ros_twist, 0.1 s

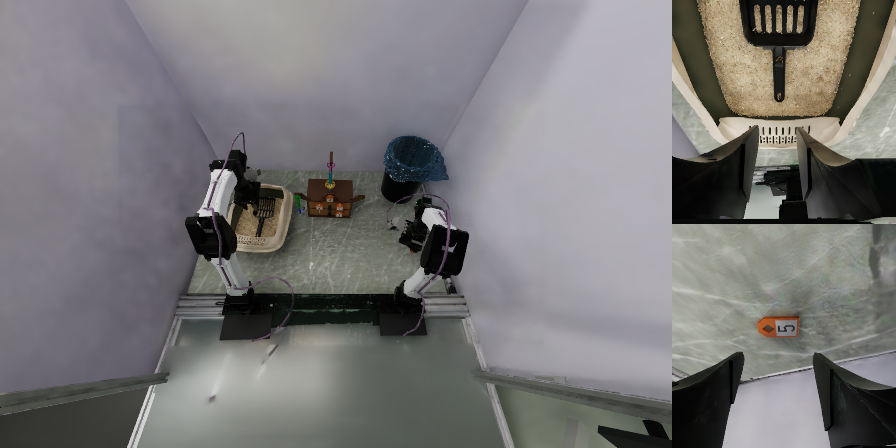R 264 -416 51, 0 -1 -100, 92 -40 1, 72. L 375 320 174, 21 -2 -98, -9 -100 0, 36. Camera -164 2 957, 50 -5 -86, -2 -100 4

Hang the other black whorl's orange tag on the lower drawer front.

right_twist: {linear: {x: -0.009, y: 0.001, z: -0.069}, angular: {x: 0.01, y: -0.01, z: 0.08}}
right_gripper: {position: 0.072}
left_twist: {linear: {x: 0.000, y: 0.000, z: 0.000}, angular: {x: 0.00, y: 0.00, z: 0.00}}
left_gripper: {position: 0.036}
